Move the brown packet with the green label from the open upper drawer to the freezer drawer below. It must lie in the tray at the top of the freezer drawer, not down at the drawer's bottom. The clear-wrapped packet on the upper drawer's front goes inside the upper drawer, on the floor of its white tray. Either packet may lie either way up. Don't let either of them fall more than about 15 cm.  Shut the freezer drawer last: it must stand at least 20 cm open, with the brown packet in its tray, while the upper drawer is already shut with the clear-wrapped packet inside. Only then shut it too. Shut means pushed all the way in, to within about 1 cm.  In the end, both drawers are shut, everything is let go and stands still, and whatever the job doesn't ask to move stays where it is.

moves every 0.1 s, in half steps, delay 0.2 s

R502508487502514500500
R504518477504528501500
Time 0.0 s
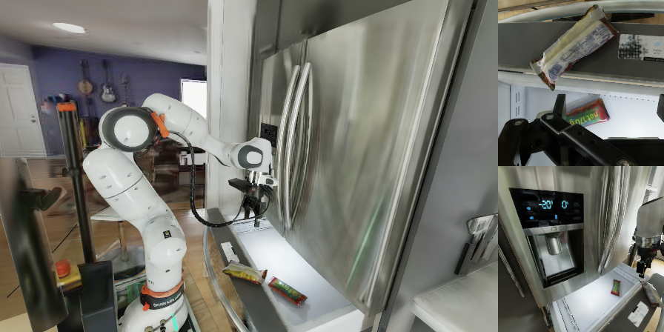C515 R511615445493598479456516588087e421517390

R505534454508554500500
R508546437515574501500
R510556425515590503500
R508558417515598505500
R505554420512596508500
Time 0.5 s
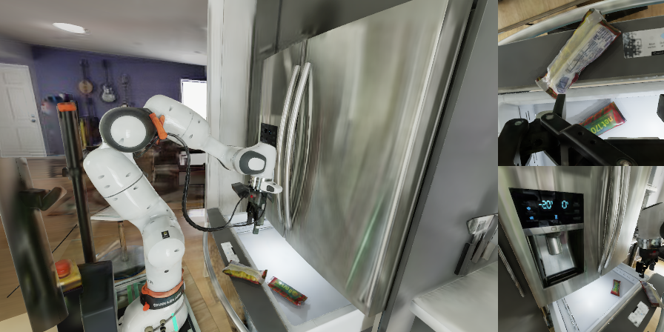C515 R512621437486598485484512598087e421517390

R505550424510590508500
R496566450507570507500
R489584474505550505500
R482590493503530504500
R480588504500518502500
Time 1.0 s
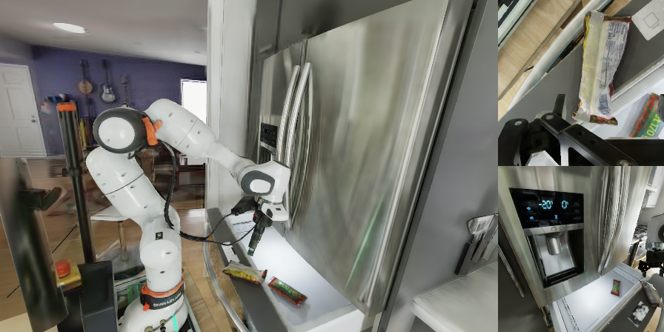C515 R513632423478598500532508594087e423517391

R487558507500512502500
R493532507502508502500
R500510508502506500500
R502500510
R502498508
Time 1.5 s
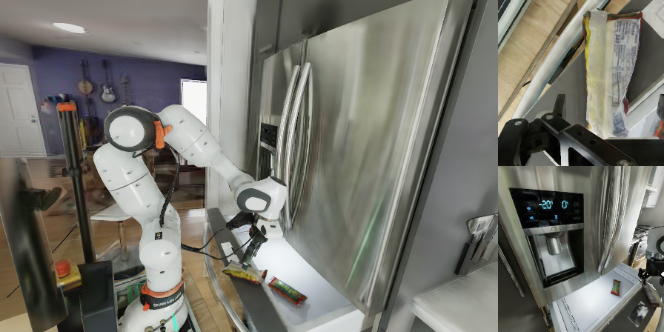C515 R510643423476597501537508592087e427516393

R502498508
R499498506
R499498504
hold
hold
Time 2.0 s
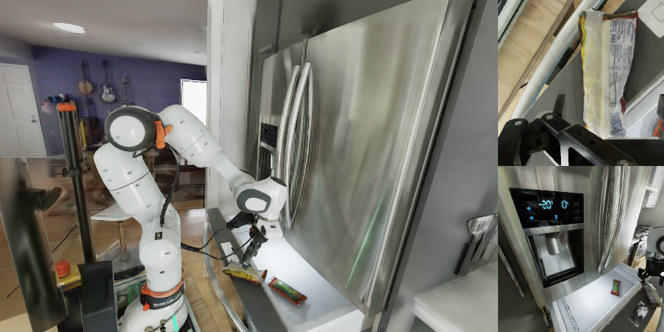C515 R510643424477597502539508592087e427516393

hold
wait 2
R496518501
R492536502502498500500
R488548502
R486554501
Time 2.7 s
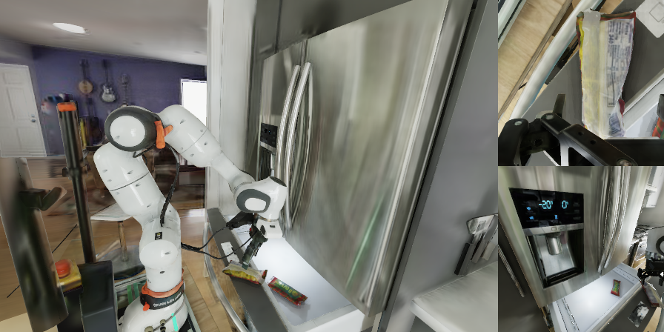C515 R510645424478597502540507591087e428516393

R488554502
R491554504
R491552504500494502500
R493550504501494504500
R495536505501494504500
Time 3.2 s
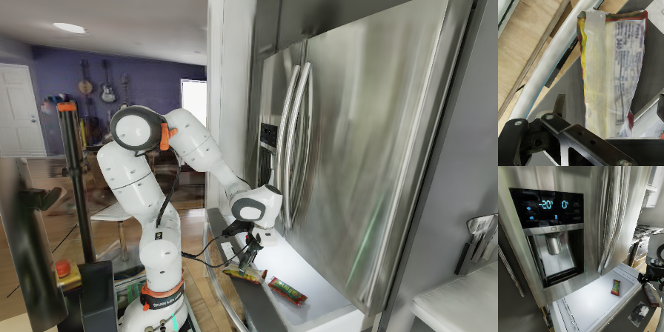C515 R508653424479598503541507591087e430515394

R497524505501494504500
R501514504501494504460
R501510504500494502460
R503508504500494502460
R503508504500496502460
